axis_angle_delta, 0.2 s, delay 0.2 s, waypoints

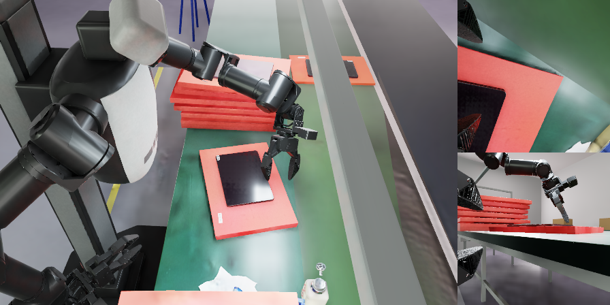R 17 -109 14, 64 77 -1, 0 -1 -100, 50. L 463 132 58, -9 -56 -83, -82 -42 38, 92. Camera 341 -747 1013, -4 73 -68, 100 6 0

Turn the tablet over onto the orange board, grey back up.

right position: 0.0 0.1 0.0; rotation: -0.93 -0.19 -0.31 0.7; gripper: 5.0
left position: 0.0 0.1 -0.6; rotation: 0.29 -0.85 0.44 0.7
